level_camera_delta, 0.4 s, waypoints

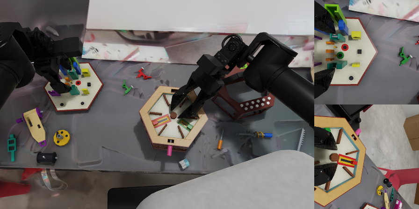R 61 784 233, -61 61 -50, -62 3 79, 28. L -303 846 367, 17 98 -2, 7 -3 -100, 73. Camera 914, 0 95 31, 100 0 0

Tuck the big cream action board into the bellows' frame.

R513486512500500500501 L500500500500500500458
